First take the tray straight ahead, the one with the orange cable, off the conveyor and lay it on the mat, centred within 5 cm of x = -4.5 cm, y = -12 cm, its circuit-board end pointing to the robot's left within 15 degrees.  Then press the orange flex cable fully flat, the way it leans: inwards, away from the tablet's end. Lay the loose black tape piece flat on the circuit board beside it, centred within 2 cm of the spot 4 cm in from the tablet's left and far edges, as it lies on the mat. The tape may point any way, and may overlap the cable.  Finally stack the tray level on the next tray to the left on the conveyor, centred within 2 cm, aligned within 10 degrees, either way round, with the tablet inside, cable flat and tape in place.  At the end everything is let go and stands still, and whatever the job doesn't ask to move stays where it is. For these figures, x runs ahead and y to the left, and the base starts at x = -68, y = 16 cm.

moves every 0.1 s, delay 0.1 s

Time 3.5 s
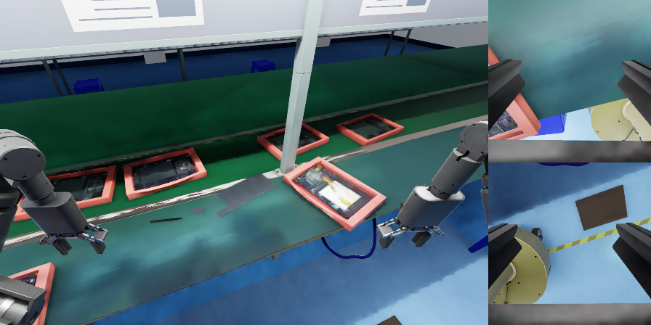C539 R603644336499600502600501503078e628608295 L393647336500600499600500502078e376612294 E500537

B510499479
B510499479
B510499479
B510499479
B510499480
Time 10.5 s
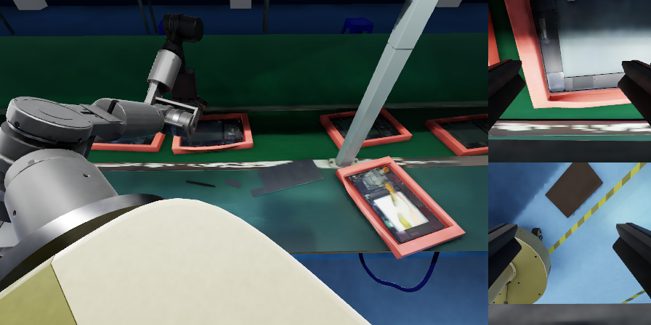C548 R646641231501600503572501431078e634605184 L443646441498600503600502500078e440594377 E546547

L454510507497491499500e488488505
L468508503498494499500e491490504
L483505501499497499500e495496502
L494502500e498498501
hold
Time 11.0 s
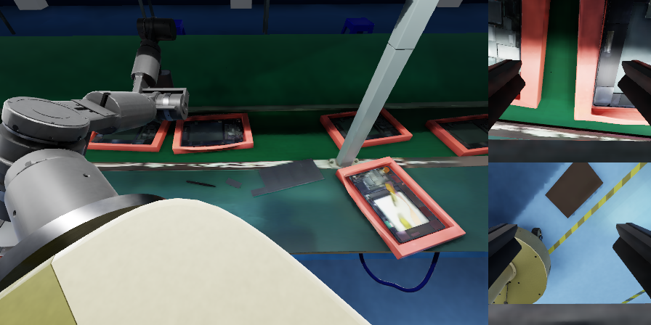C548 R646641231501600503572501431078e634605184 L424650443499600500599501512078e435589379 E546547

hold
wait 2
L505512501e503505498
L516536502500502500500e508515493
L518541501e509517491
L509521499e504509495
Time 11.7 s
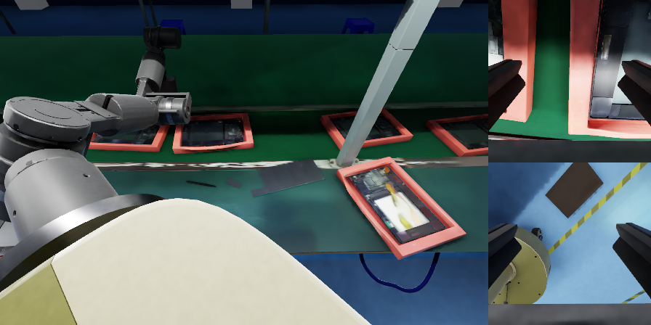C548 R646641231501600503572501431078e634605184 L428659444500600500599500510078e436591378 E546547

L502504499
hold
hold
hold
hold
L500501500500500500468
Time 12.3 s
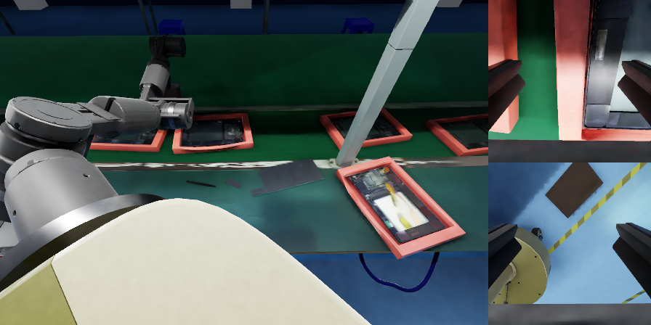C548 R646641231501600503572501431078e634605184 L430663444500600499600501510078e437594377 E546547

L500502500500500500468
L500502500500500500478
L500502500
L499503500500500500506
L499502500
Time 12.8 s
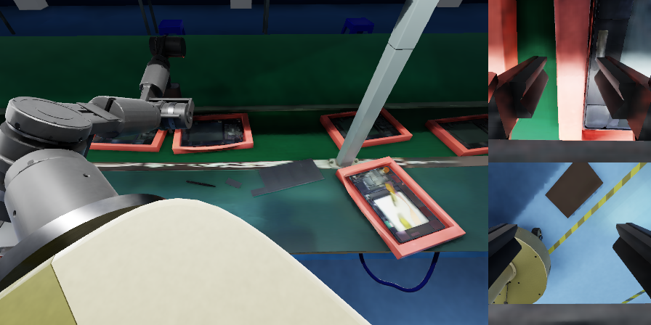C548 R646641231501600503572501431078e634605184 L430663444500600500600501510044e437594377 E546547

L500502500
L500502500
L500502500
L500503500
L500503500
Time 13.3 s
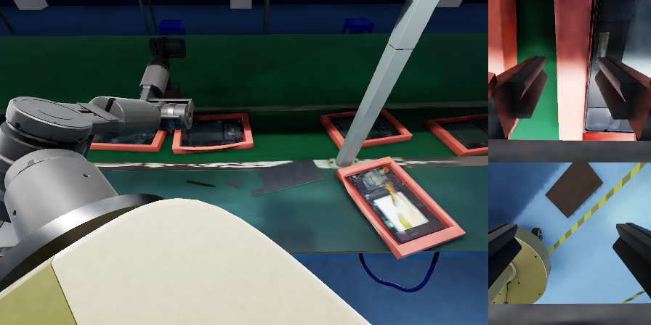C548 R646641231501600503572501431078e634605184 L429664444500600500600500510044e437594377 E546547

L500502500
L500502500
L500503500
L501503500
L500502500
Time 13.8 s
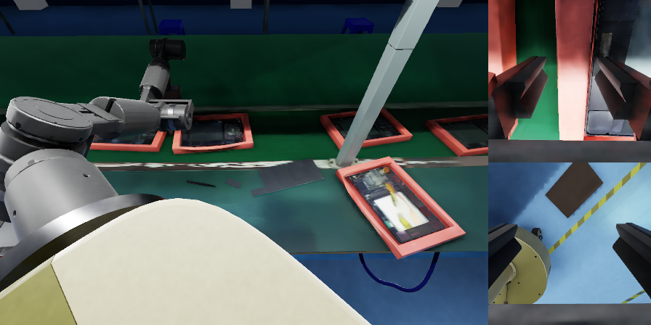C548 R646641231501600503572501431078e634605184 L429665444499600500600501510044e437595377 E546547

L500502500
L500502500
L500503500
L500503500
L500502500
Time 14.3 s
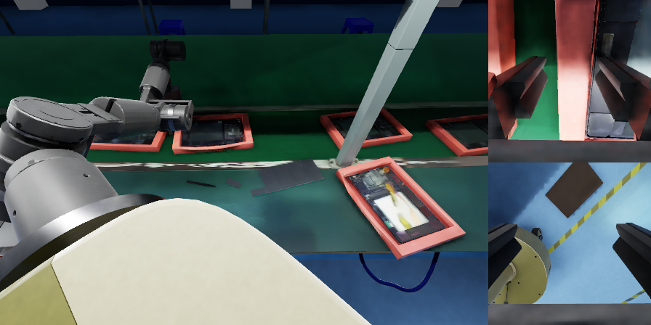C548 R646641231501600503572501431078e634605184 L429666445499600500600501510045e437595377 E546547

L500500500
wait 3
L500499500500500500489
L500498500500500500489
L500499500500500500460
L499500500500500500467
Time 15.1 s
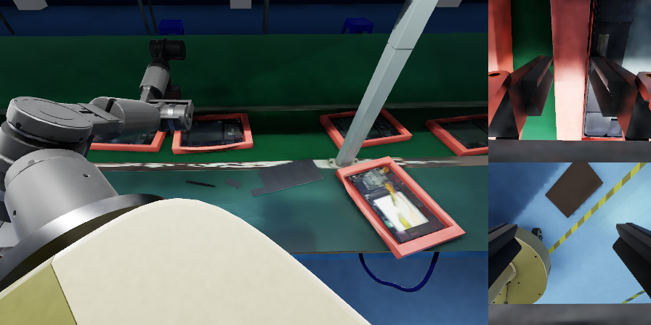C548 R646641231501600503572501431078e634605184 L429665445500600500600500510031e437595377 E546547

L500501500500500500474
L500501500500500500474
L500500500500500500474
L500494499
L500487499
L508479494
L516474489
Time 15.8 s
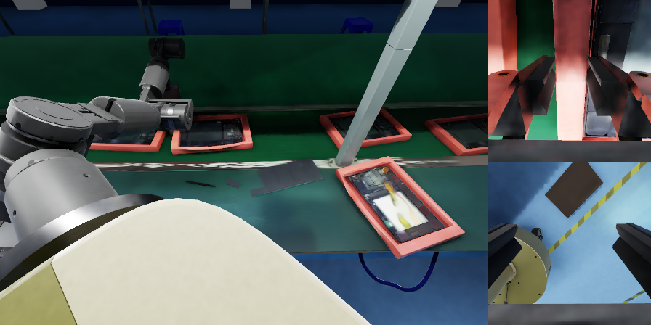C548 R646641231501600503572501431078e634605184 L429662443499600499599501510028e438594377 E546547

L519474487
L519474486
L519473487
L519473487
L511485493
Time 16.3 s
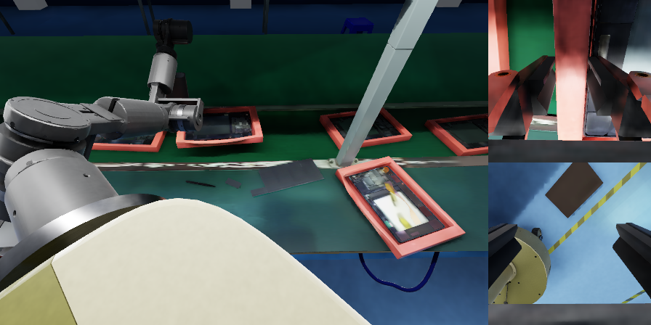C548 R646641231501600503572501431078e634605184 L439648436499600499599501510028e445595376 E546547

L503497499
hold
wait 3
L504500501500502500490e501500500
L515501502500508500490e505500499
L530502502501516500490e510500498
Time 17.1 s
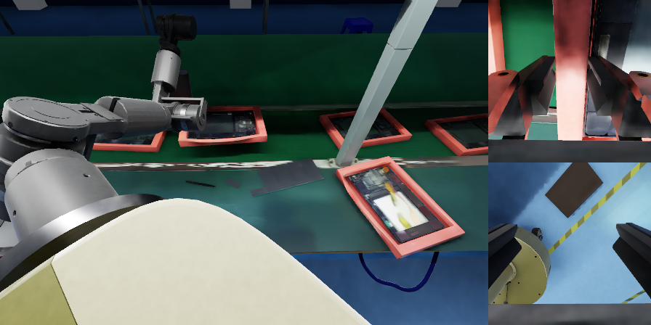C548 R646641231501600503572501431078e634605184 L443646435499600499600501507028e448594376 E546547

L545503502501524500490e515500497
L559505500501531500490e519497497
L571505495501537499490e523497495
L582506488501541499490e526496494
L590506480501545499490e529494492
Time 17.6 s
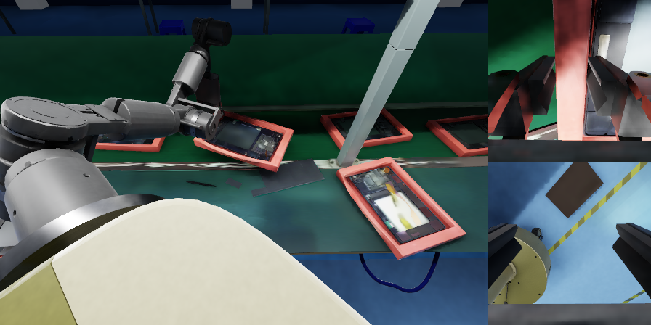C548 R646641231501600503572501431078e634605184 L473648435500600501588501452028e457593374 E546547

L595506469500548499490e532492490
L597505457500550499490e534491488
L595505447501552499490e535491485
L590505437500552499490e535490483
L583505430500551499490e535488481
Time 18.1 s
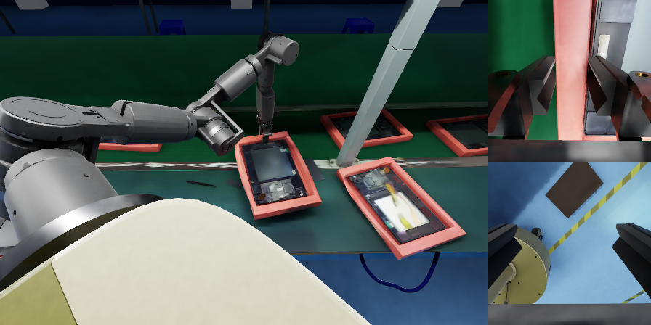C548 R646641231501600503572501431078e634605184 L525651414503600501510500400027e475588368 E546547

L574505425500550499490e534487479
L565505421500548500490e533486477
L554504423501545501490e531485476
L543504425501542501490e528486476
L534504430501539500490e524488476
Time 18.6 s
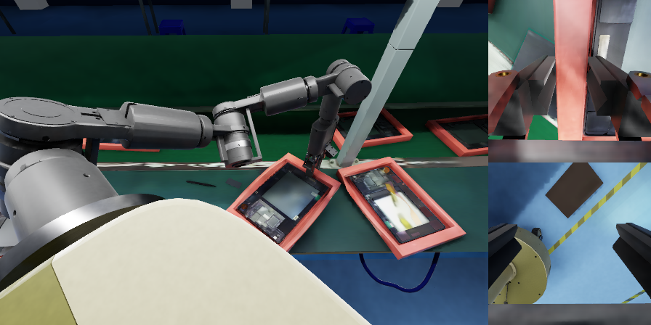C548 R646641231501600503572501431078e634605184 L561654374503600498426501433027e493581356 E546547

L527504438501534501490e521488477
L519504446502529501490e519487477
L514503455502525501490e514491482
L509503465501520501490e512491483
L507501476500513500490e508494489
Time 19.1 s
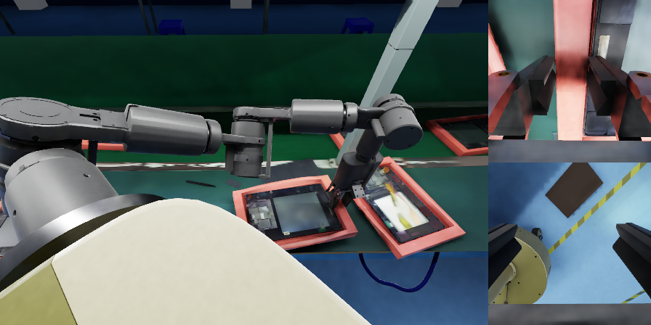C548 R646641231501600503572501431078e634605184 L573656345500600500401500486027e503575345 E546547

L504501486500507500490e505496493
L501500495e502498497
hold
hold
hold
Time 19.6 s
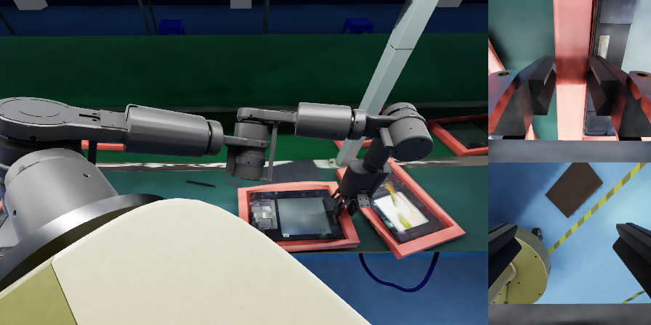C548 R646641231501600503572501431078e634605184 L575656340500600500400500495027e505574343 E546547

hold
L499504500
L500507501
L500508501
L500507500e501511492
L500506500e501512491
L500506499
L500505499
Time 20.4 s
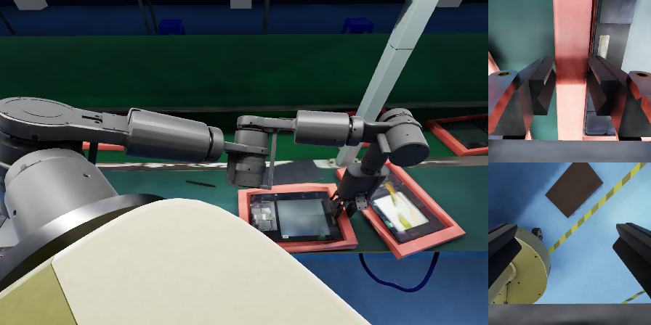C548 R646641231501600503572501431078e634605184 L575660340500600500400500496027e505578341 E546547

L500504500
L500504500
L500503500
L500503500
L500503500e501504495
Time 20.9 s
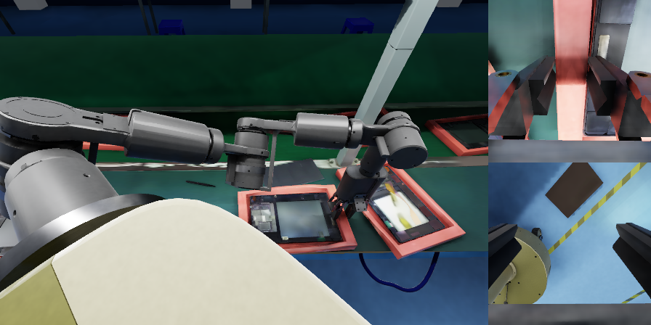C548 R646641231501600503572501431078e634605184 L575661340500600500400500495027e505579341 E546547

L500503501e501504495
L500503500
L500503500
L500502500
L501502500
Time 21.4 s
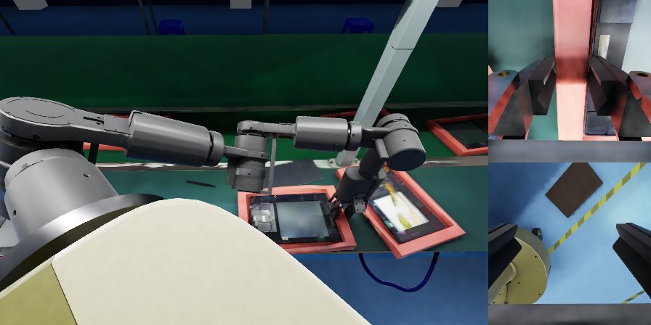C548 R646641231501600503572501431078e634605184 L575662340500600500400500495028e505580340 E546547

L501503500
L500503500
L500502500
L500502500
L500503500
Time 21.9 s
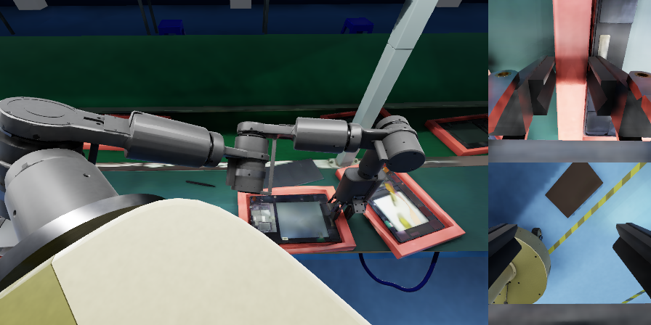C548 R646641231501600503572501431078e634605184 L575664340500600500400500495028e505581339 E546547

L500502499
hold
L501500500
hold
hold
hold
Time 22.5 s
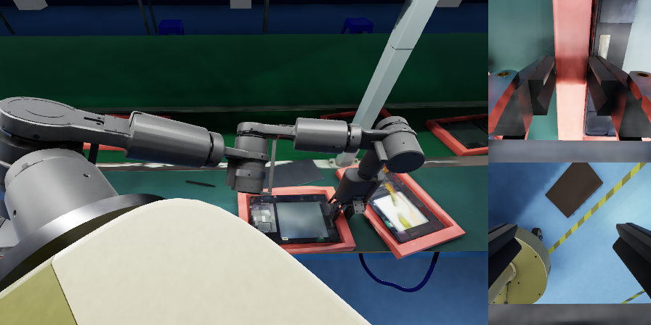C548 R646641231501600503572501431078e634605184 L575664340500600500400500495028e505581339 E546547

hold
L500501500500501500520
L500501500500501500520
L500500500500500500518
L500500500500500500506
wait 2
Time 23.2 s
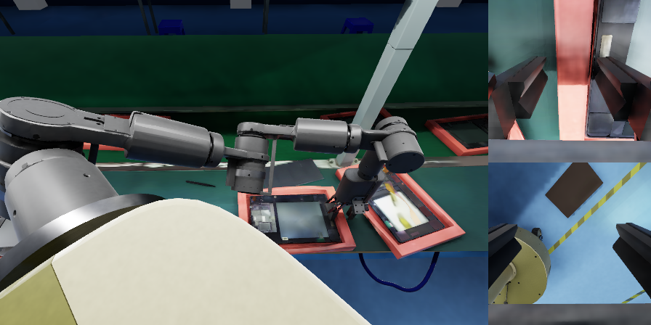C548 R646641231501600503572501431078e634605184 L575664340501600500400501496045e505581339 E546547

hold
L500491499
L500482500
L494483501500492500500
L489485503500484500500
L487486503500483500500
L486487503500483500500
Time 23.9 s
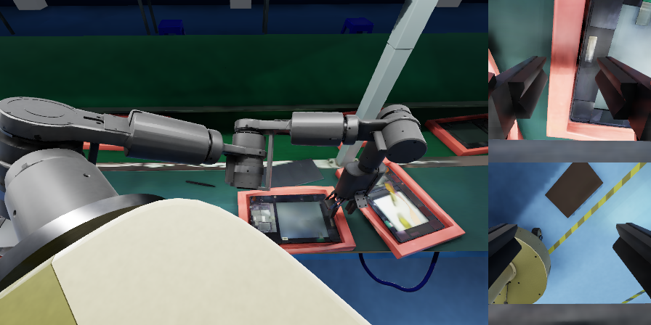C548 R646641231501600503572501431078e634605184 L572657340500600500402500480045e503581342 E546547

L492493502500491500500
L498499501
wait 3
L500500501e500500501
L498500504500497500500e498500504
L497499508500493499500e494502509
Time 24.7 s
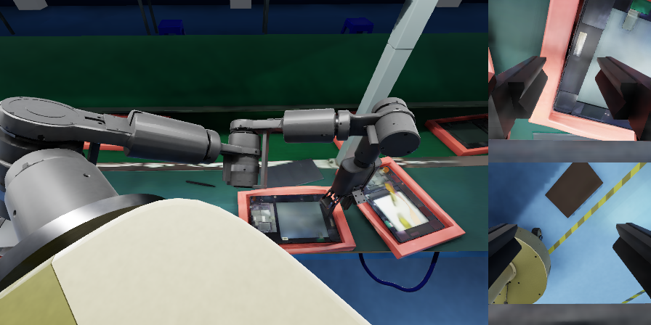C548 R646641231501600503572501431078e634605184 L569654341500600500405500468045e501583345 E546547

L495499512501491498500e490504513
L492500514501489498500e487505517
L489501516500487498500e484505520
L486501517500486497500e480506523
L482501517500485497500e478506524
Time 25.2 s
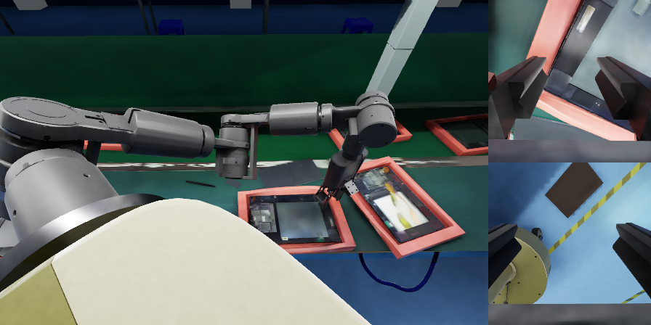C548 R646641231501600503572501431078e634605184 L565654348504600501415504448045e494585353 E546547

L478501517500483498500e476505524
L474502515500483499500e474503524
L471502513499483499500e472502525
L467503511499482500500e469502524
L463503509499483500500e468501523
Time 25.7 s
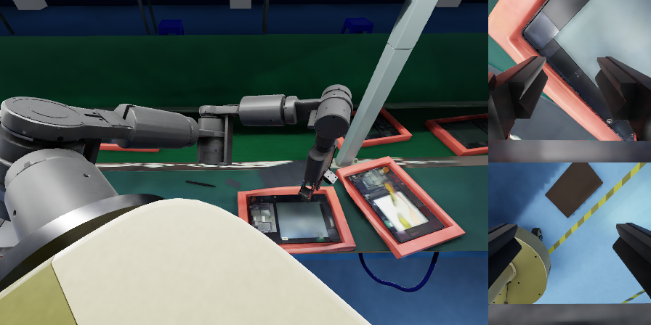C548 R646641231501600503572501431078e634605184 L551654356507600503437506422045e480587366 E546547

L461503506498484501500e467499522
L459504504498484502500e468497520
L458504501499484502500e468497518
L457503499499485503500e469496516
L458502497498487503500e471495513
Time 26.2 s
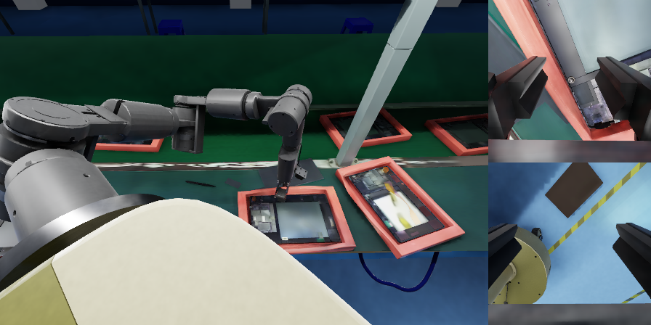C548 R646641231501600503572501431078e634605184 L530656357504600502466503406045e463586377 E546547

L461501496498488503500e472495512
L464501495499489503500e476495509
L468501495499491503500e479495507
L474501495499493503500e483496506
L481500496499495502500e488497504
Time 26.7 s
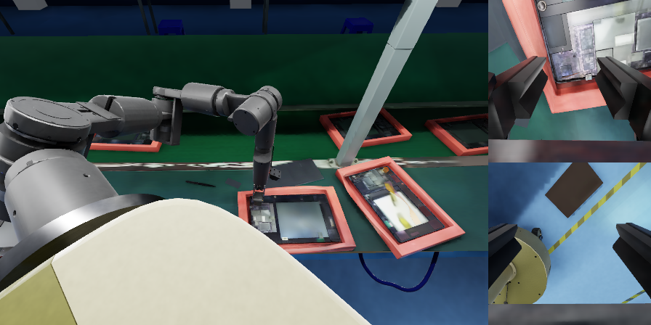C548 R646641231501600503572501431078e634605184 L511656354498600499486499401045e450584382 E546547

L489500498e492498502
L496500500e497499501
hold
hold
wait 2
L501501501500499500460
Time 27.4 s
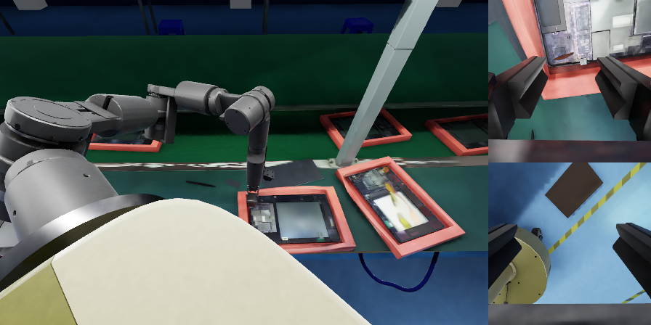C548 R646641231501600503572501431078e634605184 L507656353497600498489498401045e447584383 E546547

L501501502500499500460
L501501502500500500468e502518493
L501502502500500500488e502524491
L501503501
L501502502
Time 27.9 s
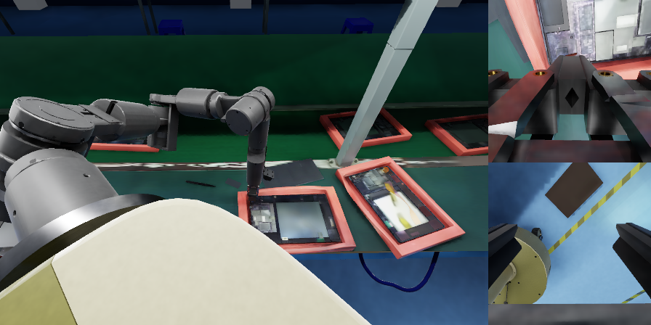C548 R646641231501600503572501431078e634605184 L507657354497600498490498401000e447589380 E546547

L502503502e503518491
L502503501e504523488
L501504498
L501503500
L502503500
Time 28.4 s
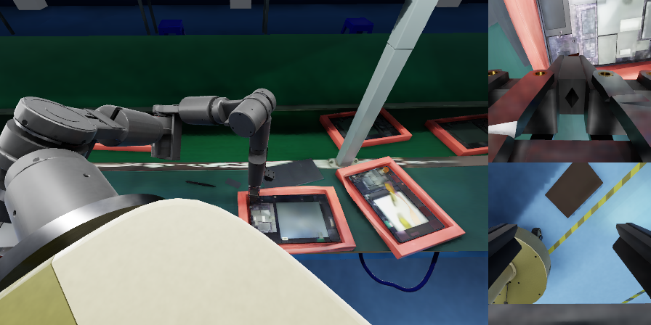C548 R646641231501600503572501431078e634605184 L508658355497600498490498401000e448595377 E546547

L502503500e504514491
L501502500e504516490
L501502499
L501502500
L501502500
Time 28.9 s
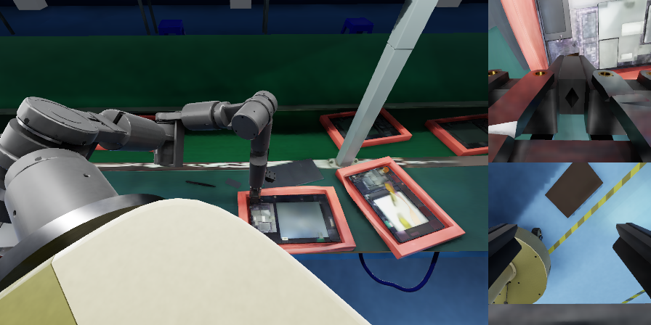C548 R646641231501600503572501431078e634605184 L509660355497600498490498401000e450600375 E546547

L501502500e503509494
L501502501e503510493
L501502500
L501502500
L501502500
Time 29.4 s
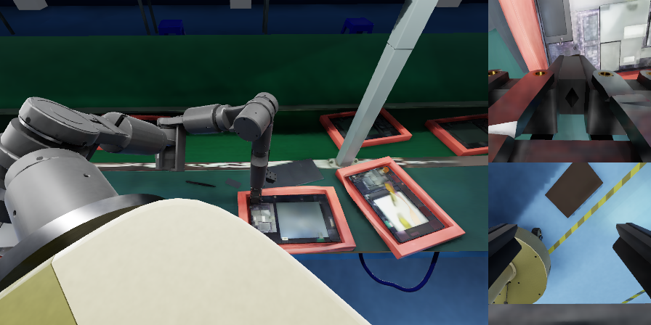C548 R646641231501600503572501431078e634605184 L509661355497600498490498401000e450602373 E546547

L501502500
Le502507495
Le502507494
hold
hold
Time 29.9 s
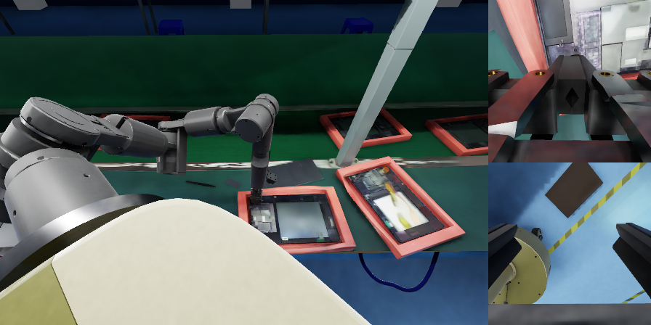C548 R646641231501600503572501431078e634605184 L510661355497600498490498400000e451604371 E546547

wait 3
L500501500
L500502500
L500502500
L500502500
L500503500
hold
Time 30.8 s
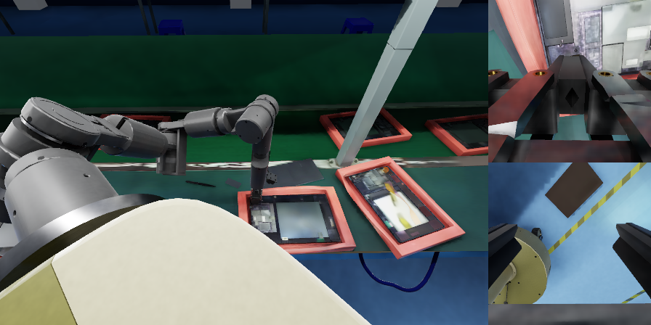C548 R646641231501600503572501431078e634605184 L510662355497600498490498400000e451605371 E546547

L500501500
L501502500e501506495
L501503500e501507495
L500503499
L500500500
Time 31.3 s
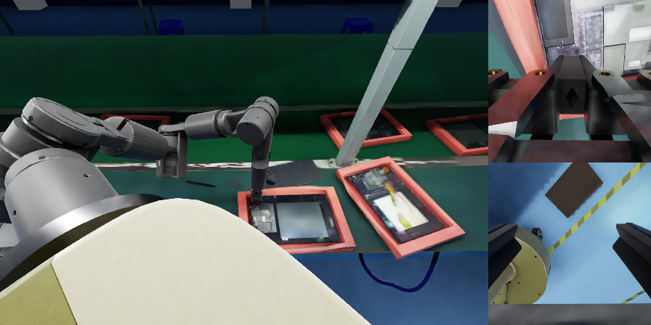C548 R646641231501600503572501431078e634605184 L510663355497600498490498400000e451606370 E546547

L500500500
L499500500
L499499500
hold
L500491500
L500484499
L497486503500492500537
L495488507500484500537
L494489508500483500531
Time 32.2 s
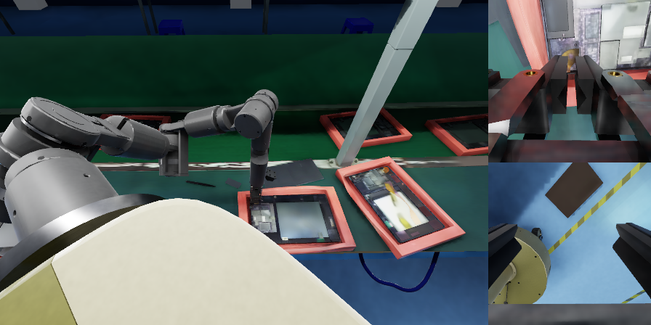C548 R646641231501600503572501431078e634605184 L508659355497600497499497400016e452605370 E546547

L494490508500483500511
L497495505500491500500
hold
hold
hold
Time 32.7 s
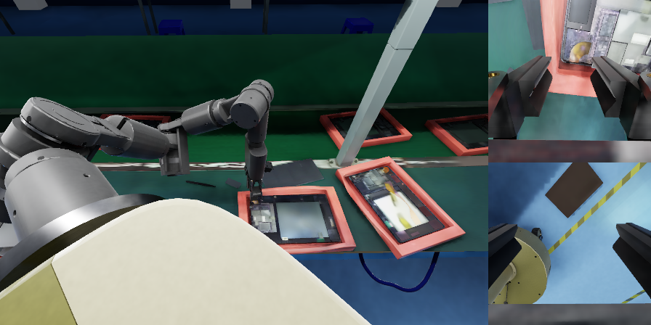C548 R646641231501600503572501431078e634605184 L507655358497600497518497402036e451606370 E546547

L502499503500498499500e501502498
L506497510502494497500e502507494
L510494520504489495500e505513488
L509494526504483494500e507519481
L503496530503478494500e507523476
L492500530502475496500e507525472
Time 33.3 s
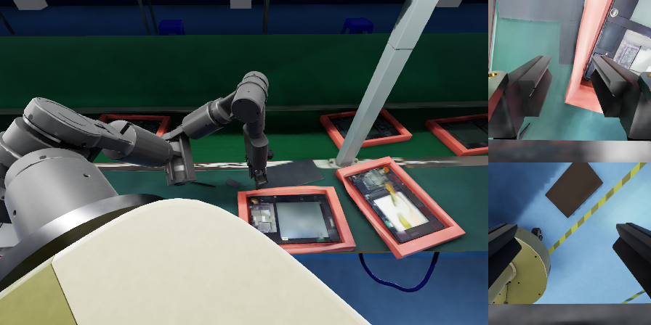C548 R646641231501600503572501431078e634605184 L510652368505600503538501408036e453611364 E546547

L479506524500472498500e507525469
L469511516498471501500e506523468
L464515507496472503500e506520470
L464515499495476504500e504516473
L469513495495482504500e503512479
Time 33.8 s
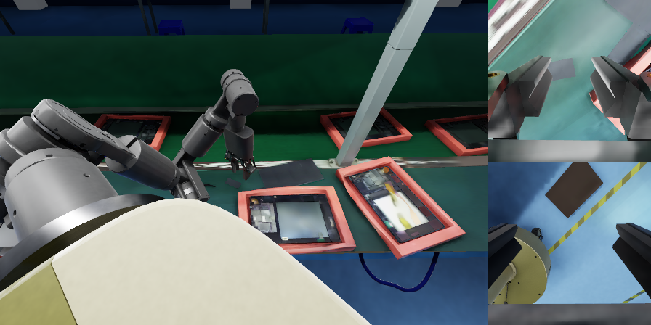C548 R646641231501600503572501431078e634605184 L496657377503600504579500439036e457623350 E546547

L482509495497489502500e502507487
L494504498499496501500e500503495
L499501499
hold
hold
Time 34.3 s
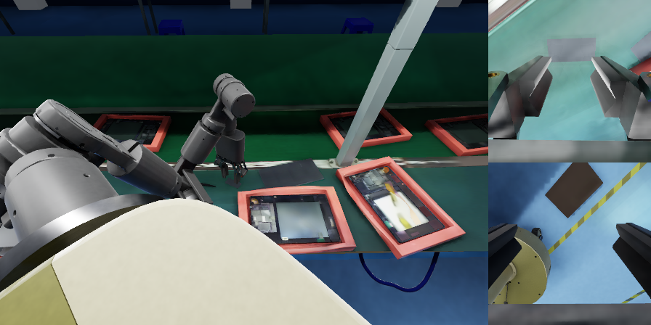C548 R646641231501600503572501431078e634605184 L489660376500600500586500450036e457626344 E546547

hold
L500503501
L500506501500499500500
L500507501
L501506501
L501506501500499500500
L500506501
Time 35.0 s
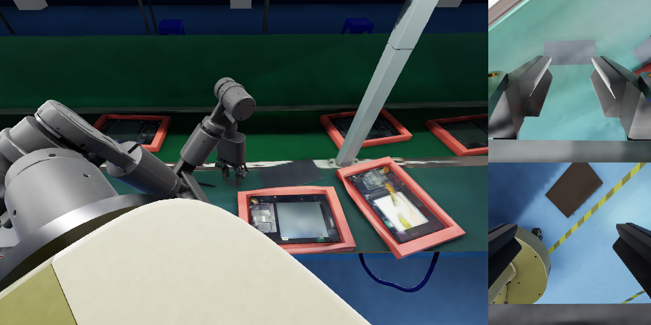C548 R646641231501600503572501431078e634605184 L490663376500600500587500450036e456627343 E546547

L500505500
L500504500
L500504500
L500504501
L500503500e503502494
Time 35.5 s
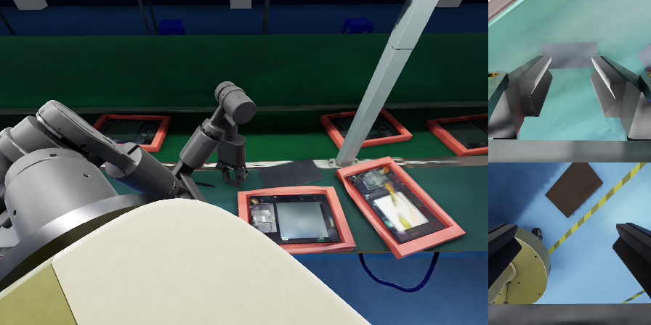C548 R646641231501600503572501431078e634605184 L490665376500600500587500451036e455628342 E546547

L500502500500499500500e504502494
L500502500
L500503500
L500503500
L500502500
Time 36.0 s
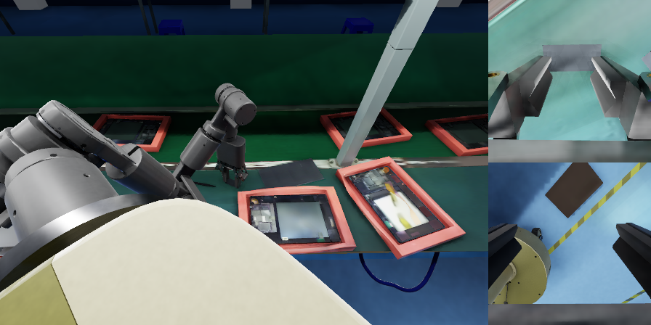C548 R646641231501600503572501431078e634605184 L490666377500600500588500452036e455628341 E546547

L500502500
L500502500
L500502500
L500503500e504502494
L500503500e504502493
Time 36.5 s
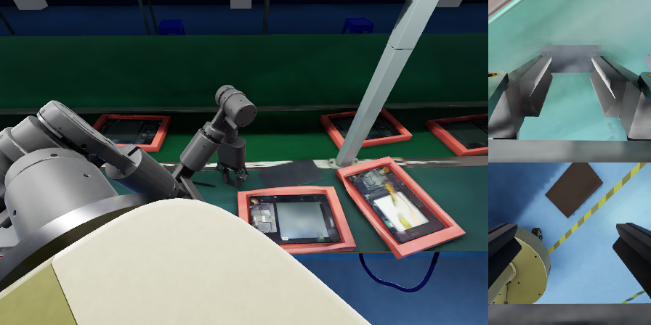C548 R646641231501600503572501431078e634605184 L490668377500600500588500452036e455629340 E546547

L500502499
L500502500
hold
hold
hold
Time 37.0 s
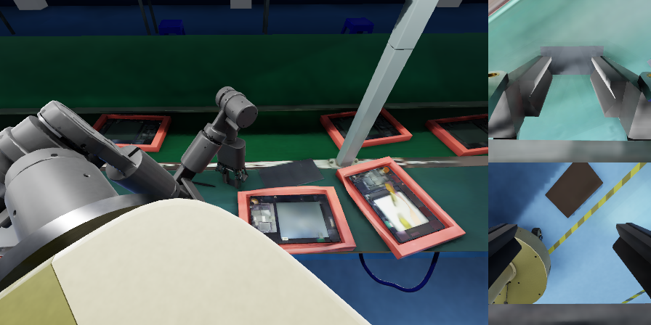C548 R646641231501600503572501431078e634605184 L490669377500600500588500452036e456629339 E546547

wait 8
L500503500
L500504500
hold
hold
hold
hold
hold
L500500500
L500499500500500500495
L500499499500500500495
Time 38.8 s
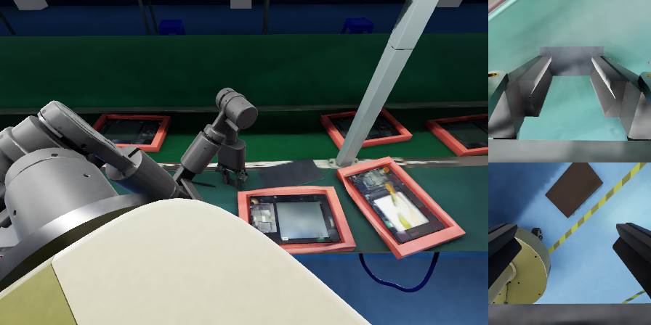C548 R646641231501600503572501431078e634605184 L490669377500600500588500452036e456629338 E546547

L500500499500500500492
L500500500500500500495
L500500500500500500492e505500495
L500500500500500500493e506500494
L500500500500499500487
